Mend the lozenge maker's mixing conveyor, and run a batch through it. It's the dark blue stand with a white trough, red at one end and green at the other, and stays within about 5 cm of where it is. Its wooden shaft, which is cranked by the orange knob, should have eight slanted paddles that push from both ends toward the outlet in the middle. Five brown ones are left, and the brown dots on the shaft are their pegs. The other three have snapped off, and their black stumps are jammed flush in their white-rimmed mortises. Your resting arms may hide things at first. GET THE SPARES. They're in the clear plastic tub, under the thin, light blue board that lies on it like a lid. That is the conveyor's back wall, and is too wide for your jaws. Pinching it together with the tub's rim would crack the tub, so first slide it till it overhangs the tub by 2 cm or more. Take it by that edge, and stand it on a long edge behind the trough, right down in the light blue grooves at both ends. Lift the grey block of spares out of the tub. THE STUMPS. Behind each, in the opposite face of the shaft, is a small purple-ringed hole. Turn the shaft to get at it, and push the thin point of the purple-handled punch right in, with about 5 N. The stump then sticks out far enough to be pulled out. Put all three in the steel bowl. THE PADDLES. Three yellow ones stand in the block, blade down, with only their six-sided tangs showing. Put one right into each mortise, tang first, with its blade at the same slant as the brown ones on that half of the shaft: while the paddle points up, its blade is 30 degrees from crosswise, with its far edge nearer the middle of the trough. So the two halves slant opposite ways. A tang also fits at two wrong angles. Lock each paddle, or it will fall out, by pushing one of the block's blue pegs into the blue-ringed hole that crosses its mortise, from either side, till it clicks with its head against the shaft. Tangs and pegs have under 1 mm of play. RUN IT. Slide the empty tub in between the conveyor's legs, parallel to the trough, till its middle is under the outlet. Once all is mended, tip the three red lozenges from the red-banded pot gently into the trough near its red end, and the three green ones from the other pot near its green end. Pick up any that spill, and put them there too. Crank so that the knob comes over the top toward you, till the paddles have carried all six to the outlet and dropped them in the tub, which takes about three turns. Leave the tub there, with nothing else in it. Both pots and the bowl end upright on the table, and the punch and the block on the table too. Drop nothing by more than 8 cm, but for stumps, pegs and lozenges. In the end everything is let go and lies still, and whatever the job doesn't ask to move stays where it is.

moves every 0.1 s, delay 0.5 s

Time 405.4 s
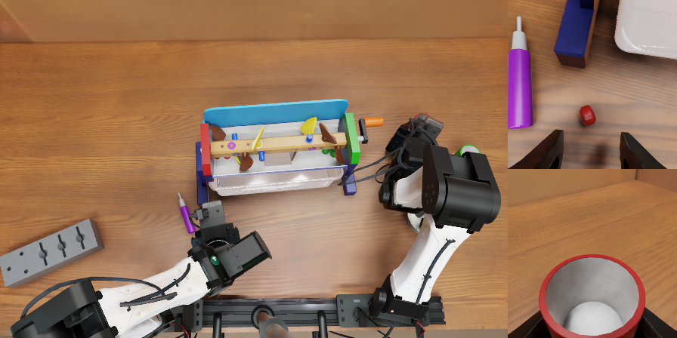C571 R606713353549528582586499449050 L476715286485578560597500524037

R500501498
R501501498
R501502498
R500502498
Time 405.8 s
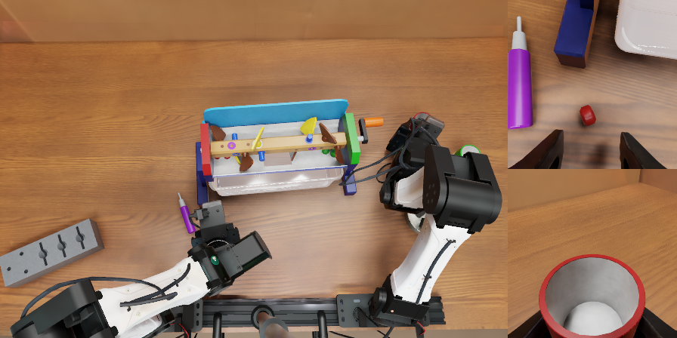C571 R606713354547527584587500451050 L476715286485578560597500524037

R500502498
R500502498
R500502498
R500502499
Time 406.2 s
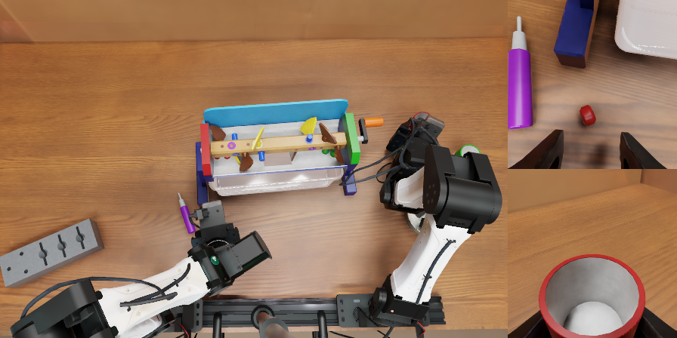C571 R606712354547527584587501451050 L476715286485579560597500524037

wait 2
R499504499 L498506503
R499506499 L496511506
R499507499 L494511504
R499505500 L493511502498501503500
L495510504
L496511504
L496508502499502502500
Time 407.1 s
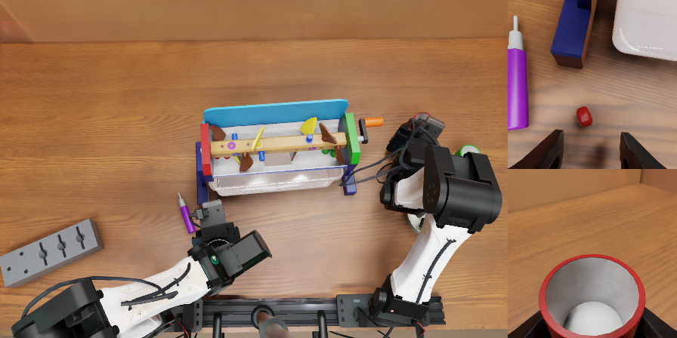C571 R606713354547527584587501451050 L476715287486578560597498525037

R499501500499500500531 L496507502499502502500
R499501500499500500531 L497507503
R499501500499500500518 L497508504
L497508503
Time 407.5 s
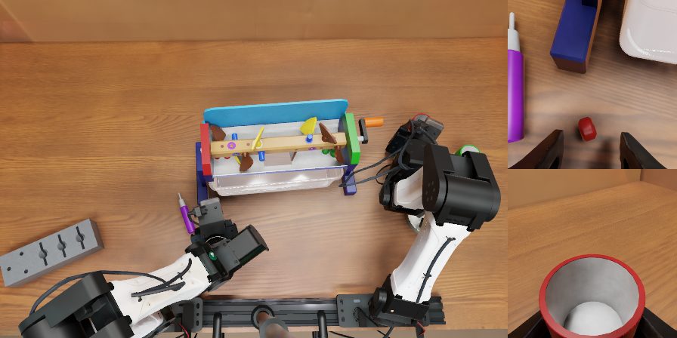C571 R606714354547527584587501451051 L475719289485579560596498526037

L497506501
L498504499
L498502499
hold
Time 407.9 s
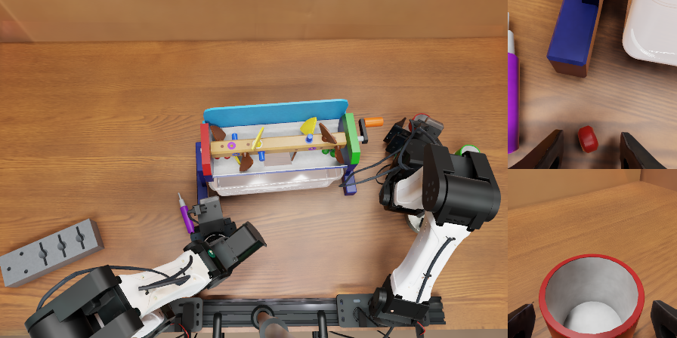C571 R606714354547527584587501451080 L474721290485579560596498526037

hold
hold
R501498501
hold
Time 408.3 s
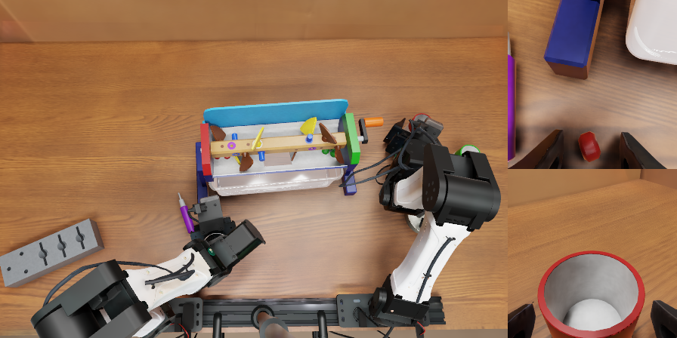C571 R606714353547528584587500451080 L474722291485579560597499526037

R501498501
R501498501
R501498501
R501498501
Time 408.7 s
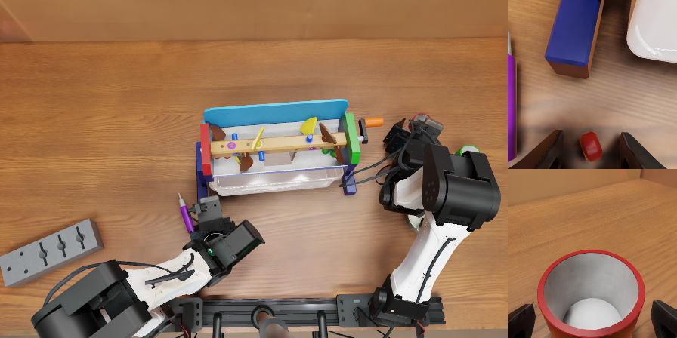C571 R606715353547528584587500451080 L473723290484579559597500525037

R500498501
R500498501
R501498501
R501498501
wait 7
R489493485500499500500 L500500500500500500471
R479488469498498501500 L500500500500500500471
R475481460497498502500 L500500500500500500488
R475475463498497503500
R485462479500497506500 L509478501502501497500
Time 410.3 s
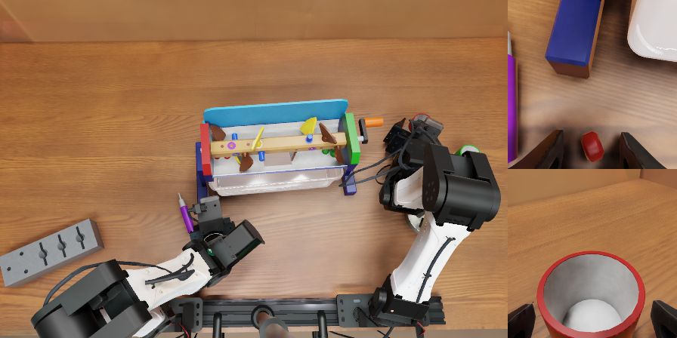C571 R606714354547528584587500451080 L473723290484579559597501525037

R493452492501497509500 L519456502504502494500
R491448499502495513500 L524439503505502491504
R488449503501492517500 L528432505506502489500
R485455503499492522500 L523430501502502491500
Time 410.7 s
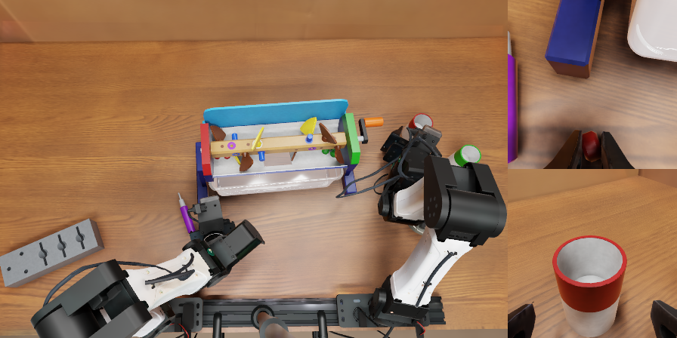C571 R601709344545532584588500453080 L473723290484579559597501525013

R482458504499491527500 L522427499500503492500
R478462504497492534500 L524424505497503493500
R475466504495492540500 L523425510495504494500
R470474504491493548500 L523435522494505494500
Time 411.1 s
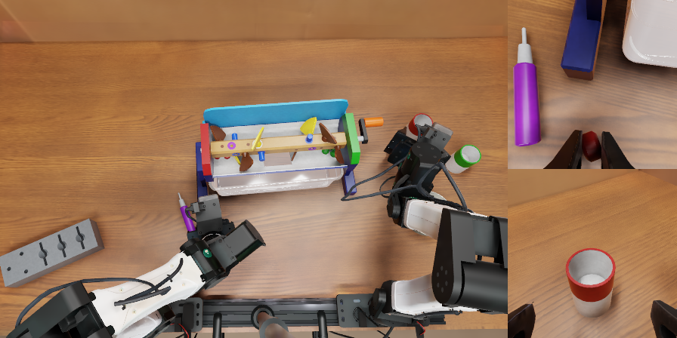C571 R599696339540543581589505454080 L474710288485579559597501523013

R466481505489494555500 L522446532493507495500
R464485505488495558500 L521461546492509497500
R462489504486495559500 L521469556491512498500
R464487503488496555500 L518486552493512499500
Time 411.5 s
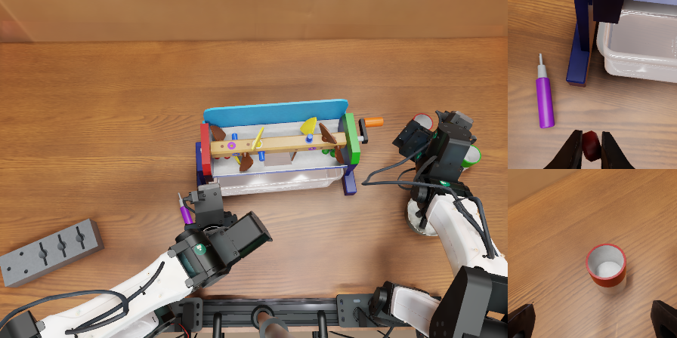C571 R596688337524561576586522455080 L477690288487582556598501521013

R467484505491498551500 L517498542495511499500
R471485505493500545482 L511518525495509500500
R474486504493501540482 L505532516495507501500
R471494504492501536479 L501525506496505502500
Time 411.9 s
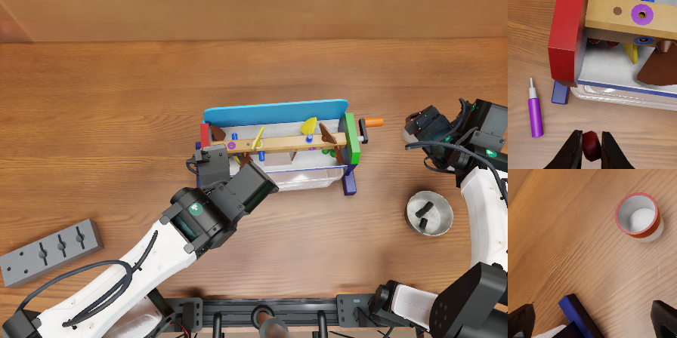C571 R588682335482578560562556445080 L482673303492587549598497520013

R467501504491501534488 L499519498495504503500
R465510506492501528494 L502507499497502501500
R464517507492501522500 L502504500
R467517513495500515500 L502504500
